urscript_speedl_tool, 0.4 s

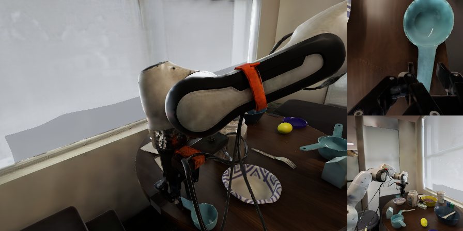R -6 393 351, 12 99 -12, -73 1 -68, 37. Camera 420, -4 39 92, 100 9 0

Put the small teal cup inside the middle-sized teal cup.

speedl(in_tool([0.000, -0.001, -0.001, 0.00, 0.00, 0.00]), a=5)
rq_move(146)
